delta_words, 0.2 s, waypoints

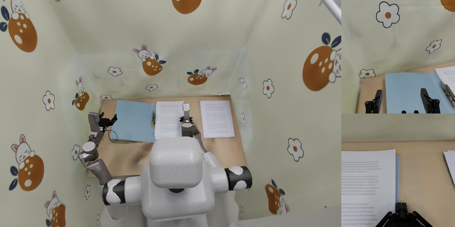R 79 1201 705, 1 64 77, 100 0 0, 0. L -384 951 575, 14 28 95, 99 3 -15, 70. Camera 1212, -2 85 52, 100 3 0

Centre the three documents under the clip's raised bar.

R left 7 tipaway 0
